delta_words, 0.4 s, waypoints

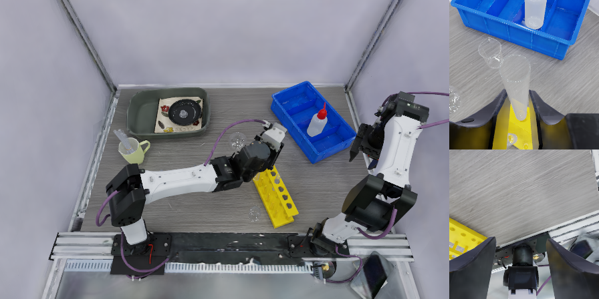R 423 744 394, 7 99 14, 88 0 -48, 54. L 144 723 436, 61 28 74, 77 1 -64, 18. Camera 951, -2 86 51, 100 2 0

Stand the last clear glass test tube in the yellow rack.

R right 0 tipaway 0 open 1 L right 1 down 39 near 1 tipaway 0 close 18
